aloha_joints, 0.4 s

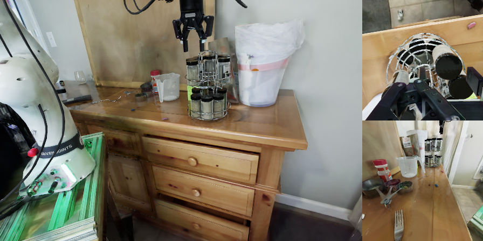R joints 1 -12 2 -122 -1 109 -34, 486 29 276, -1 0 -100, -63 78 0, 59. Camera 227 -597 354, 26 85 -46, 94 -33 -9
[0.025, -0.217, 0.041, -2.126, -0.020, 1.896, -0.594, 0.67]

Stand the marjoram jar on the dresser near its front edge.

[0.040, -0.227, 0.044, -2.134, -0.019, 1.900, -0.589, 0.67]
